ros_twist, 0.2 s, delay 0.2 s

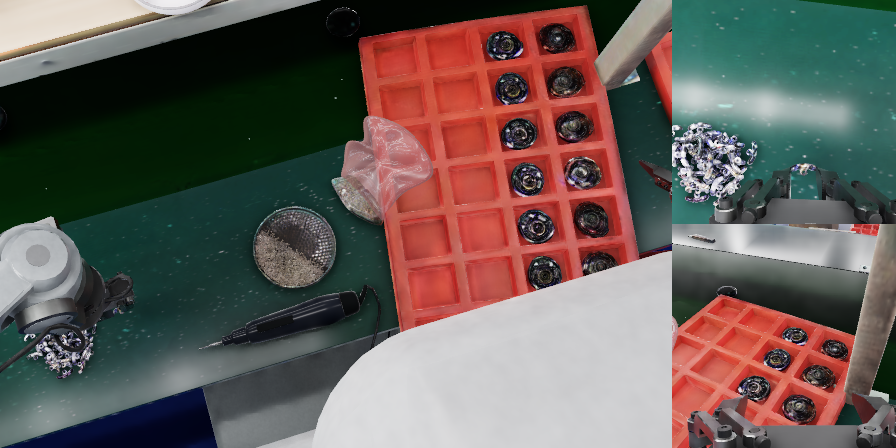R 287 -465 194, 74 28 -61, 35 -94 0, 89. L 310 274 53, 1 0 -100, 12 -99 0, 23. Camera 104 25 1084, 22 -7 -97, -29 -96 0

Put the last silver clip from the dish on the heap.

right_twist: {linear: {x: 0.000, y: 0.000, z: 0.000}, angular: {x: 0.00, y: 0.00, z: 0.00}}
right_gripper: {position: 0.089}
left_twist: {linear: {x: -0.036, y: 0.121, z: -0.019}, angular: {x: -0.01, y: -0.01, z: -0.02}}
left_gripper: {position: 0.000}
